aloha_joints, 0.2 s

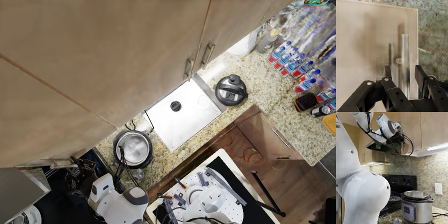R joints 1 -31 23 -124 -10 166 25, 526 283 843, 93 20 -31, -22 98 0, 36. Camera 300 -9 1690, 17 -14 -98, -64 -77 0
[0.022, -0.546, 0.401, -2.158, -0.182, 2.899, 0.438, 0.48]

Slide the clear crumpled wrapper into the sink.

[0.034, -0.562, 0.394, -2.158, -0.178, 2.903, 0.433, 0.55]
